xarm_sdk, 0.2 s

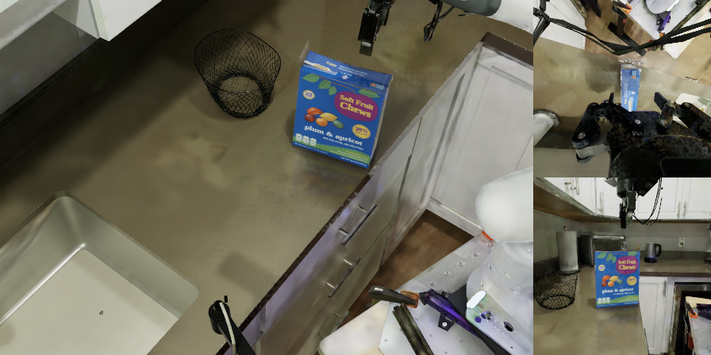R 414 37 306, -3 7 -100, -55 83 7, 88. Camera -263 732 1202, 48 -33 -81, -56 -83 0
arm.set_servo_cartesian([414.4, 37.3, 305.9, 175.8, 0.8, -146.4])
arm.set_gripper_position(845)

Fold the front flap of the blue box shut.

arm.set_servo_cartesian([403.7, 34.0, 314.3, 175.4, 0.0, -146.4])
arm.set_gripper_position(846)
